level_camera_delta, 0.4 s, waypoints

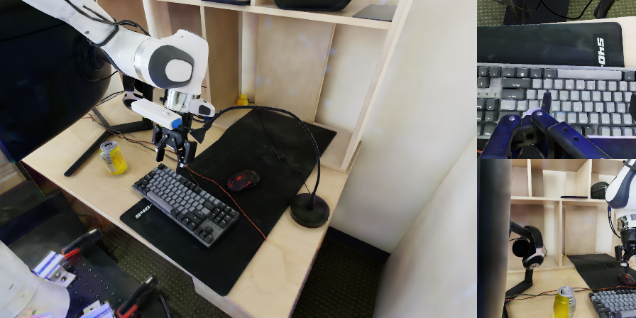R -196 479 534, -27 91 -31, -79 -2 62, 80. Camera 635, 0 65 76, 100 0 0

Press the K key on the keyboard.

R494492494498502499507
